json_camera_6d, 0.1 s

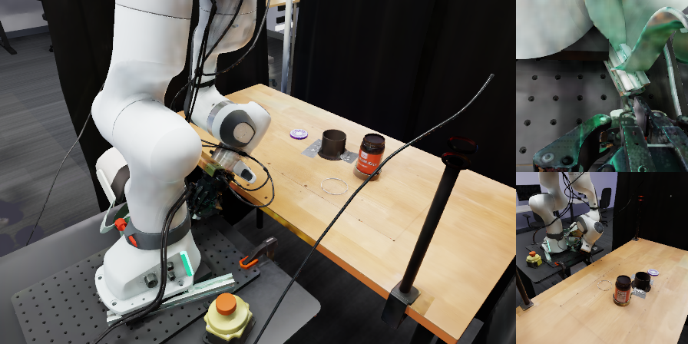R -180 126 963, -55 83 6, -63 -46 63, 10. Camera 674, 0 -81 -58
{"arm": {"position": [-0.180, 0.126, 0.963], "rotation": [-0.551, -0.311, -0.774, -0.627, -0.457, 0.630], "gripper": 0.010}}

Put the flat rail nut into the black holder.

{"arm": {"position": [-0.181, 0.123, 0.963], "rotation": [-0.544, -0.322, -0.775, -0.627, -0.458, 0.630], "gripper": 0.000}}
